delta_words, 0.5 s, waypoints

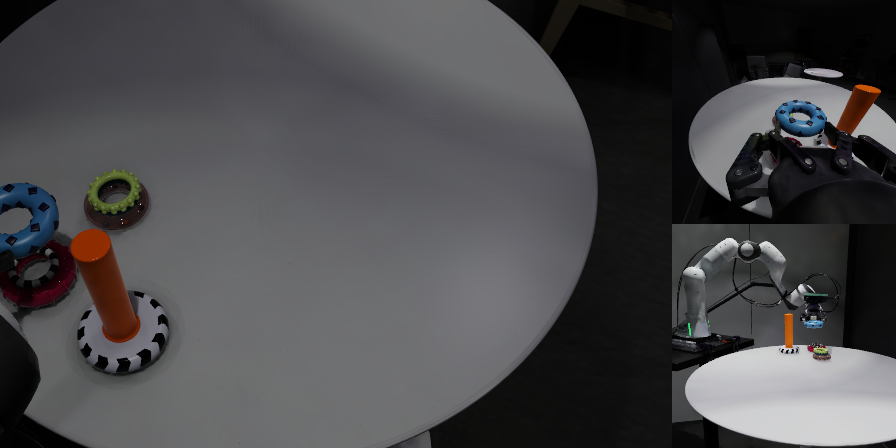R -387 797 562, 68 28 68, 71 -2 -70, 78. Camera 938, -1 81 58, 100 1 0

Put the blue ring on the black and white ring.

R left 13 down 88 away 13 cw 1 close 35
